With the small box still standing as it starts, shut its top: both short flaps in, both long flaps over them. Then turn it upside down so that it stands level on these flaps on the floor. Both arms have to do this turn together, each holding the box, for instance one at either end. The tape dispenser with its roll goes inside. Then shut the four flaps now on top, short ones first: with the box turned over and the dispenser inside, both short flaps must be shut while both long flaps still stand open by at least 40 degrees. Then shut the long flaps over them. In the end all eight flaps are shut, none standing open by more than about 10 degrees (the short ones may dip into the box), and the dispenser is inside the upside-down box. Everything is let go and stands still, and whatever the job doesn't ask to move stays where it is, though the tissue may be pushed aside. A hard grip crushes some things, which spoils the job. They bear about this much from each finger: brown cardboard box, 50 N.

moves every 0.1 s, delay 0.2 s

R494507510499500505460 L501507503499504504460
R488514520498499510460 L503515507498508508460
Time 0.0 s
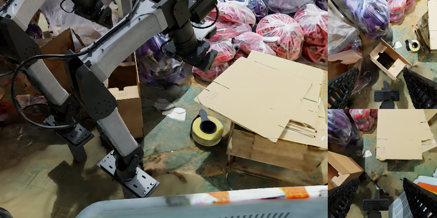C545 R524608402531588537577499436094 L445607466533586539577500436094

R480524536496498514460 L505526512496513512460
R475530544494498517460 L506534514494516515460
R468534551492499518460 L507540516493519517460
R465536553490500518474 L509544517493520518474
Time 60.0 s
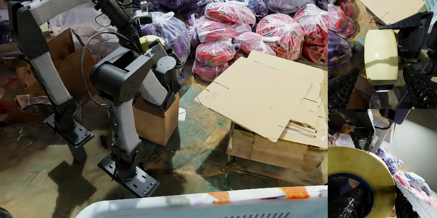C545 R497622451480483597586449509047 L480620449554584500504497400075

R499502500 L500500501500500500460
R499502500 L499501502500500501460
R499502500 L499501502500500501460
R499502500 L500501502500500500460
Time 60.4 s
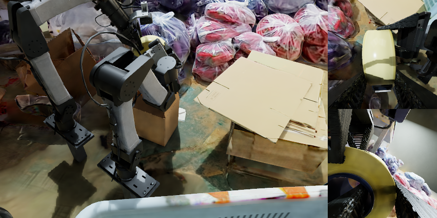C545 R497622451480483597586449509047 L481620448554584499504497400052

R499502500
R499502500
R499502500
R499502500
R499502500
R499502500
R499502500
hold
R499502500
R499502500
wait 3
R499501500500499500534
R499501500500499500534
R499502500500499500529
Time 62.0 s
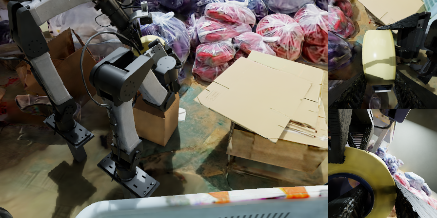C545 R497622451480483597586449509051 L481620448554584499504497400052

R499507500 L502495499
R501506500 L502495499
R502507500498501502500 L502495499
R502507500498501502500 L502495499
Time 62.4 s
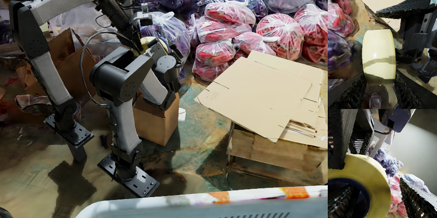C545 R497621451478482596584447509080 L480621449552585499504497400052

R503508489 L502495499
R504509478499500502500 L502495499
R507513465498500502500 L502495499
R506515458497498503500 L502495499
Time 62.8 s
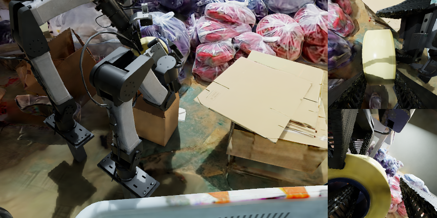C545 R498622448480482596585447507080 L480621449552585499504497400052

R506516460495499507500 L499496499504503502490
R505517464492499512500 L496498500508506506490
R506520471489501519500 L493499499512511511490
R509523476486502524500 L492499500515514515490
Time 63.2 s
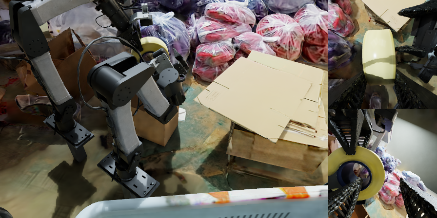C545 R502624437484483597587451506080 L480622449551586499502498400052

R513531483483504531500 L492499498517518518490
R516539487481505537500 L491502498518521520490
R517544490479507541500 L488506498517522522490
R517547492478508543500 L487509499516522523490
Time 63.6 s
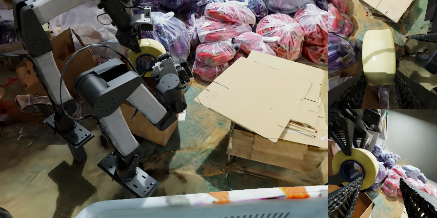C545 R506624430491487599594466504080 L479622447540592503486510402052

R517546494478511544500 L489513499513520522490
R518546496478513544500 L490516500511518521490
R519545497477514544500 L492522502507512518490
R519541498477515542500 L493527505505507515490
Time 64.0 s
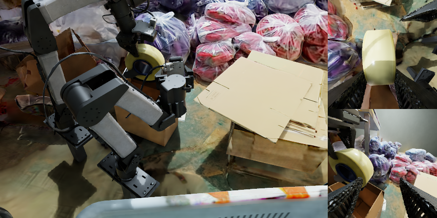C545 R510632428500501600600500500080 L478626445525597505463515408052

R516539497476516541500 L495533508501503516490
R511539496475517540500 L498540509499502518490
R507539494473517539500 L501547510497501519490
R503539493472517538500 L500549511497501519490
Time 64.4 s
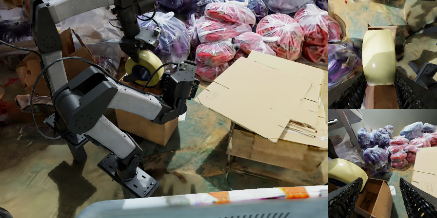C545 R517638428512520597593532482080 L479634446515599503456509410052

R500538491470517536500 L497550509500501513490
R497539489469517535500 L493554508503501509490
R495541488467517534500 L488559505504501508490
R493543486465517532500 L488560505504502507490
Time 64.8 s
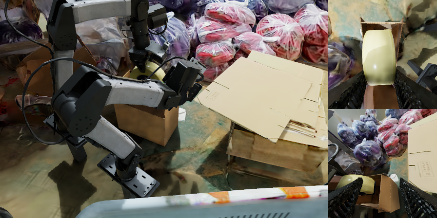C545 R520642429517544588576550460080 L483650448507600498455501411052

R490542485464517529500 L489558507505501506490
R489540484463516527500 L490559508505501505490
R488538484463514524500 L489558509505500506490
R489537483462513521500 L487558509504500507490
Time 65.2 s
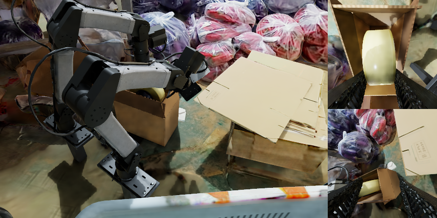C545 R520648430515570570556553436080 L481668447506600497454500411052

R487536483463511518500 L487551508504500507490
R487534483464510515500 L486545507504500507490
R487531484466509513500 L487538505504500507490
R488528484467507511500 L487533503503500508490
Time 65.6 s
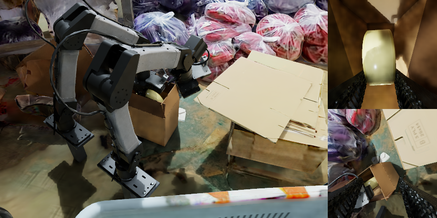C545 R521654432510588547541539418080 L481684448506600497454500411052

R489524484470506509500 L487529501503500508490
R489521483472504508500 L487527499502500509490
R488517481475503508500 L486525496502500510490
R487514479477502508500 L487524495502500510490
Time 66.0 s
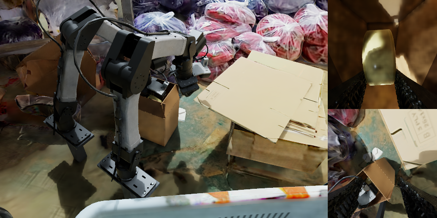C545 R521659435508596527535523409080 L483691449508600498454502411052

R487512478479502508500 L486521494502500510490
R487512478481501507500 L486519493502500510490
R487511479483501507500 L485517492501499511490
R487511480484500507500 L483516492501499511490
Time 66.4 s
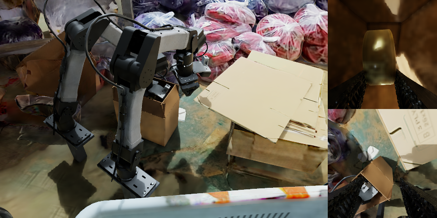C545 R522659435506598517532514406080 L484695449508600499454503411052

R487511481485500507500 L482513493501499511490
R487511481486499506500 L481510494501499511490
R487511481487499506500 L481509495502499510490
R487511481488499506500 L481509495501499511490
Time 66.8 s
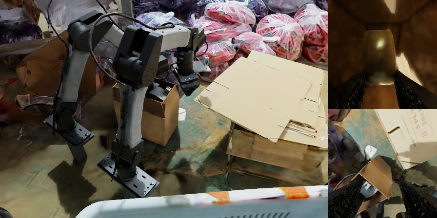C545 R521659435506599514531511406080 L485697449508600499454502411052

R489509483490499505500 L481509494501499511490
R491506486492500504500 L481508494501499510490
R493502489494500503500 L483506495501499509490
R495501493496500502500 L483506495500500508490
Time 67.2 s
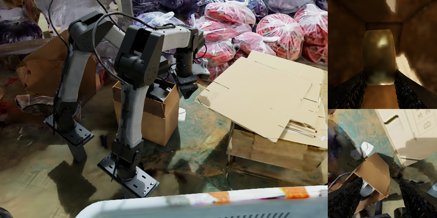C545 R519662432502600507531505405080 L485698449507600500454503411052

R497501496 L484505496499500507490
L484505496498500507490
L485505496498500507490
L485505496498500506490
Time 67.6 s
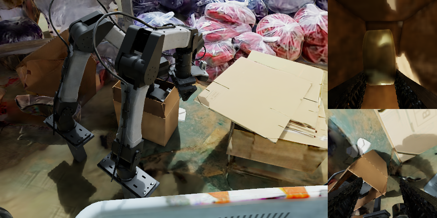C545 R518662430500600503531502405080 L485698448505600501455504411052

L485504496498500506490
L485504496498500506490
L486504495498500506490
L487504495498501506490
L487504495498501506490
L487504495498501506490
L487504495498500506490
L488504495498500505490
L488503495498500505490
L488503495498500505490
L491501496498500504490
L499495499
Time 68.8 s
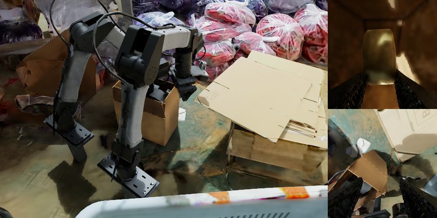C545 R518662430500600503531502405080 L482700447501600501454501411051

L505493500
L504493500
L505493500
L505493500
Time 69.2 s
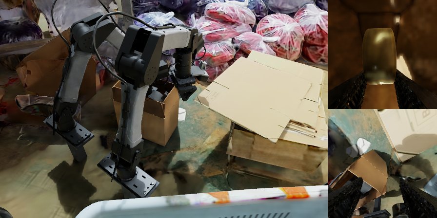C545 R518662430500600503531502405080 L480700447498600501454500411051

L505493500
L505493500
L506493500
L507493500499499497490
L508494501500499496490
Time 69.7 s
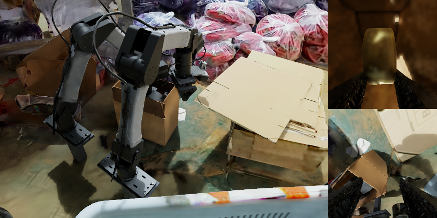C545 R518662430500600503531502405080 L479700447497600500453499412051

L511494502500498495490
L514494504501498493490
L517495505502499492490
L517495506502499492490
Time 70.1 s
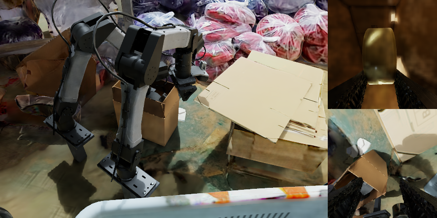C545 R518662430501600503531502405080 L477700446493600499453495412051

L517495506502499492490
L517495506502500492490
R500502500501509504460 L517495506502500492516
R499505501501518507460 L517495506502500492516
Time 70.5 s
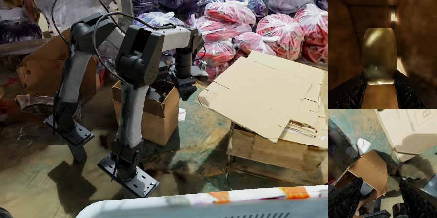C545 R518662430501600503531502405080 L477700446492600499454495411051

R500510502501526510460 L512486503501500495515
R499514502500530513460 L504477500500500498500
R500518502499531513469 L499460499499501500500
R499519504498530513493 L493448497498501502500
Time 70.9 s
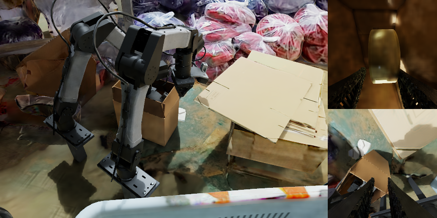C545 R517664431496600504514504401007 L479698446496600499454497411066

R493517508498523510500 L491439498498501503500
R488516511498517508500 L485437497497501505500
R480514516498509502500 L468443502496505506500
R471513519497502498500 L454447507496509506500
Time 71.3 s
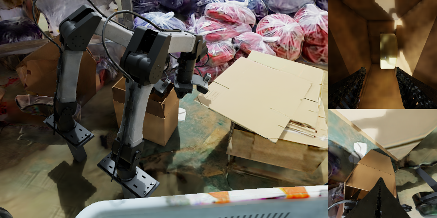C545 R517669431489599502490501401000 L483679449502600502455502411066

R465515519497497497500 L441457514497508506500
R467517516497495497500 L439464520498507505500
R475521512497495497500 L439479521498505505500
R477526510497494498500 L439492522498503506500
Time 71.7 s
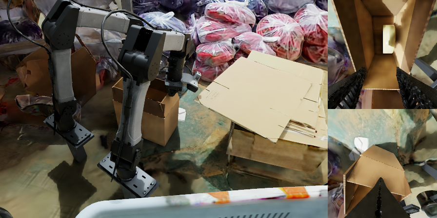C545 R506672438492600501493501400000 L470662456503600503455504411066

R479532508497493499500 L445513519496502508500
R482537505496492500500 L449531516494502509500
R487539499494493502500 L460544506492503509500
R491540493492494503500 L471549504492503508500
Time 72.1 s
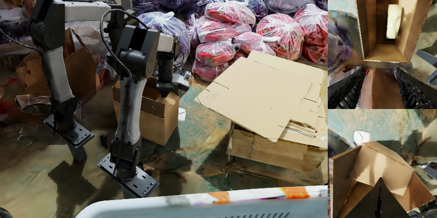C545 R500678441496600500501500400000 L453659466502600503460503409066

R493529491493496504500 L498541494492505503500
R494519491494497505500 L518530484493506499500
R493500488495499508500 L531522479495507496500
R491488486495500510500 L539520475495507495500
